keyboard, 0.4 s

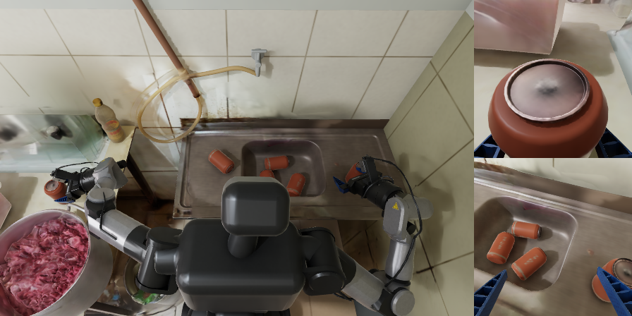R 426 919 527, -29 58 76, 93 -3 37, 101. L -755 1057 518, -93 33 -16, -17 -1 99, 73. Camera 1264, 0 84 55, 100 0 0

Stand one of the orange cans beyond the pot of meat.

L> a1 r4 w1 j1 z28
